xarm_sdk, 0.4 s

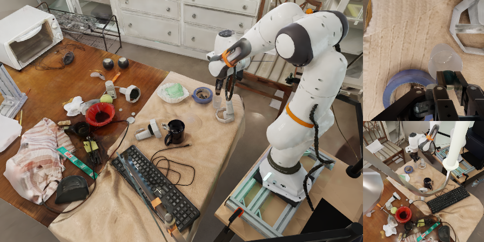R 440 -146 111, -1 0 -100, -48 88 0, 17. Camera -86 720 1139, 41 -46 -79, -75 -67 0
arm.set_servo_cartesian([439.8, -145.6, 110.6, -180.0, -0.3, -151.6])
arm.set_gripper_position(163)

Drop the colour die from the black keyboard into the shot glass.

arm.set_servo_cartesian([438.1, -144.9, 111.3, -180.0, -0.3, -151.8])
arm.set_gripper_position(0)
